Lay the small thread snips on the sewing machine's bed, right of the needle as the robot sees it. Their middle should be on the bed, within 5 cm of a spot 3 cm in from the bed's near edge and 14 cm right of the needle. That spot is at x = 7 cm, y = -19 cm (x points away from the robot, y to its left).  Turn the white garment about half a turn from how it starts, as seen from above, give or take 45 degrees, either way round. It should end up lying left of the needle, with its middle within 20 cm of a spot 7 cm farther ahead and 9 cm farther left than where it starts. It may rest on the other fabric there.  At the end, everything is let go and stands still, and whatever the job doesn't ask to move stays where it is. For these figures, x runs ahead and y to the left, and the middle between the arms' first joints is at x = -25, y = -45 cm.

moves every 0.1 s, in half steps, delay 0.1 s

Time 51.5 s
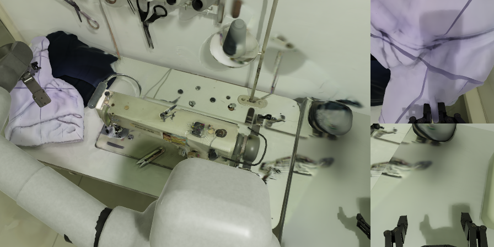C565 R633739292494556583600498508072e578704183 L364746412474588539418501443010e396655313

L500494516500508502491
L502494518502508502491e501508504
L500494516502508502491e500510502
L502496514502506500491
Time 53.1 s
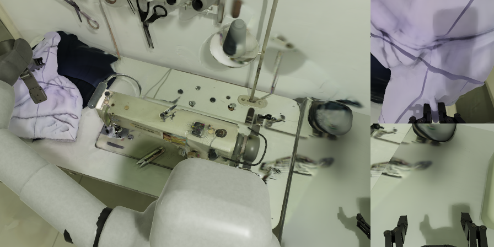C565 R633739292494556583600498508072e578704183 L366747418481588543409501458010e398657317

L497494510502506502491
L497494510
L497494506
L499494504
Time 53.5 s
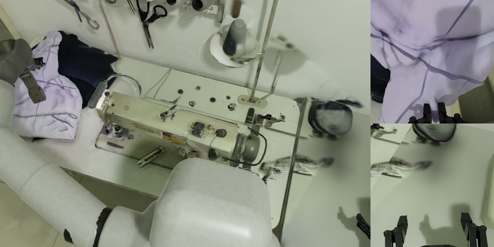C565 R633739292494556583600498508072e578704183 L366747419482588543408500460010e398658318

L499494504
L499494504
L497494505
L497494505
L498496502
L498496502
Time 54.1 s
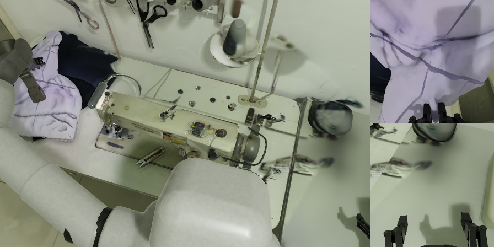C565 R633739292494556583600498508072e578704183 L366746419481588544408500460010e398657318

hold
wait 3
L500504500
L500506500
L502508500498500498491
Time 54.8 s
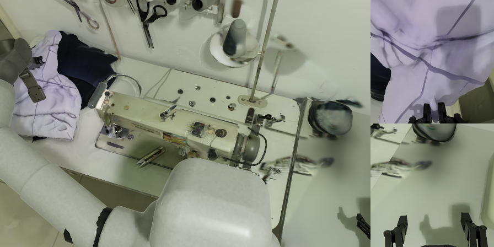C565 R633739292494556583600498508072e578704183 L366746419481588544408500460010e399658318

L504508499
L502508500
L502506500
L502506502
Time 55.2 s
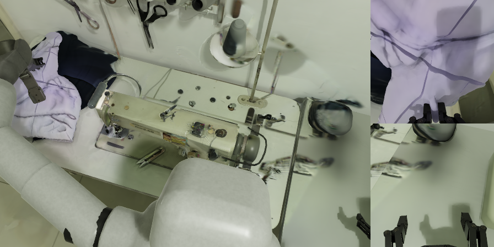C565 R633739292494556583600498508072e578704183 L366748419482588543408501460010e399658318

L504506501
L504506501
L504508499498500498491
L504508499
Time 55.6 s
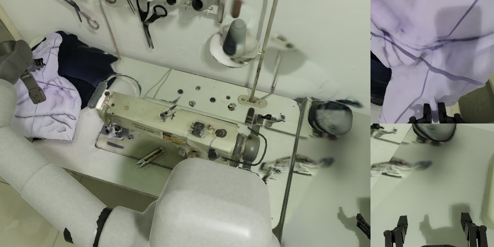C565 R633739292494556583600498508072e578704183 L366749419482589543408501460010e399658319

L502506502
L504506501
L504508499
L504508499
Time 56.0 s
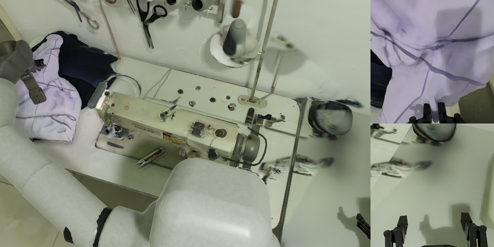C565 R633739292494556583600498508072e578704183 L366750419482589542408501460010e400659320

L504508499498500498491
L504508499
L504506501
L504508501
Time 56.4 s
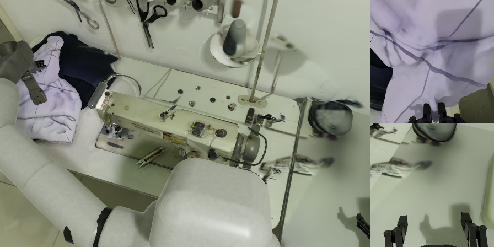C565 R633739292494556583600498508072e578704183 L366751418483589541408501460010e400659320

L504508501
L504508499
L504508499498500500491
L504508499
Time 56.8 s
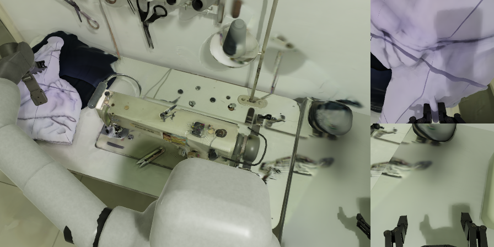C565 R633739292494556583600498508072e578704183 L366752418482589541408500460010e401660321

L504508499
L504508499498500498491
L504508501
L504508499
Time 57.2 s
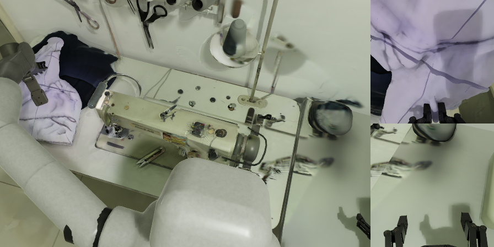C565 R633739292494556583600498508072e578704183 L366753418483590540408500460010e401660322

L504508499
L504510499
L504508499
L504508499498502498491
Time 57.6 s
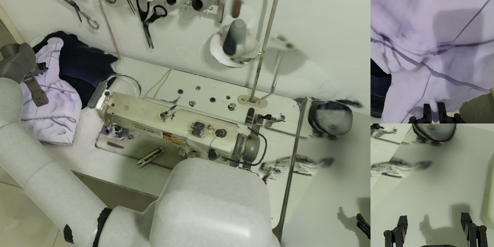C565 R633739292494556583600498508072e578704183 L366755418482590540408500460010e402661322

L504508499
L502510500
L504510497
L500500500
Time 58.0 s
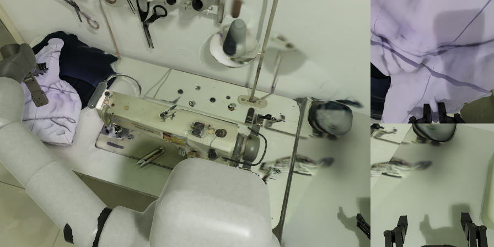C565 R633739292494556583600498508072e578704183 L366755418483590540408500460010e403661323

L500500500
hold
L502504500
L502504500
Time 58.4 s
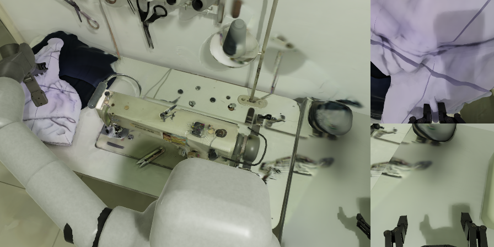C565 R633739292494556583600498508072e578704183 L366755418483590540408501460010e403662323

L504502499500500500523
L504502499500500500523
L502502500500500500518
hold
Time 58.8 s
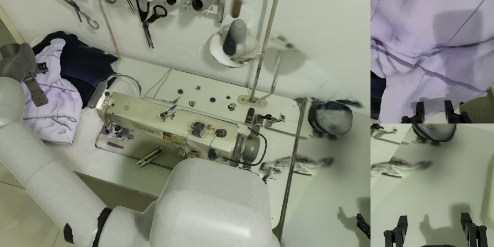C565 R633739292494556583600498508072e578704183 L366755419483590540408500460031e403662323

hold
hold
hold
L503484494
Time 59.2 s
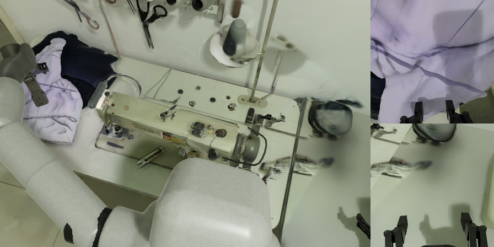C565 R633739292494556583600498508072e578704183 L366755419483590540408500460031e402661322

L506468487
L510440486504496497500
L514424486508492497500
L523424493515484494500
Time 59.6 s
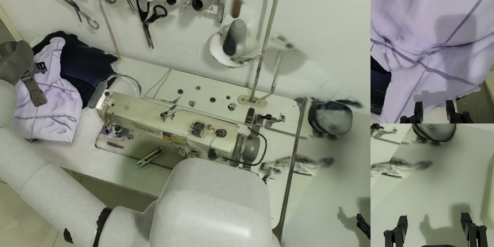C565 R633739292494556583600498508072e578704183 L368746414481590539409500458031e397658315

L528432498519476489500
L529446504515480490500
L521456505513486494500
L509474505508492497500
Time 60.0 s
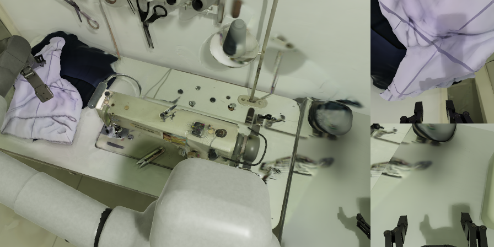C565 R633739292494556583600498508072e578704183 L372736413479587545417508445031e391658306

L503490504
L498494502
L496494503
L496494503
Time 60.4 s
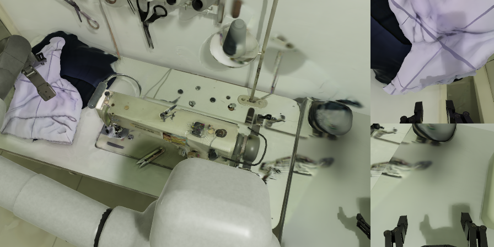C565 R633739292494556583600498508072e578704183 L373735414480587546417510445031e390659304

L496496501
L498498500
hold
hold
